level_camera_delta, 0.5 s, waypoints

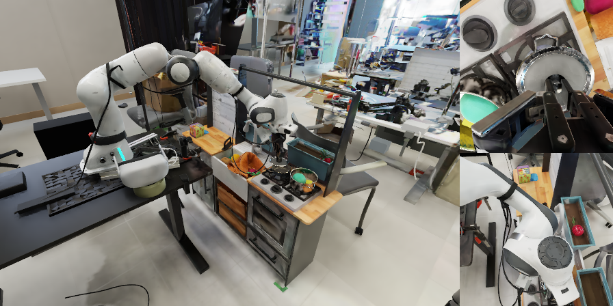R 254 662 1032, 12 99 1, -17 1 99, 16. Camera 890, 0 52 85, 100 0 0

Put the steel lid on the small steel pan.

R517525496500497499484
